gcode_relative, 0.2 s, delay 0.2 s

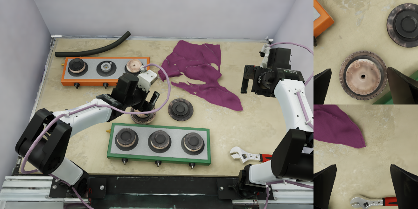R 337 -355 163, 54 -8 -84, -15 -99 0, 87. L 333 71 102, 62 -49 -62, -63 -78 -1, 87. Camera -175 32 962, 49 -1 -87, 1 -100 1

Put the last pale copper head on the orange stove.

T1 G91 G1 X0.0 Y0.0 Z0.0 A0.0 B0.0 C0.0 S87.9
T2 G91 G1 X-2.2 Y2.0 Z-4.7 A0.5 B0.5 C0.0 S88.2
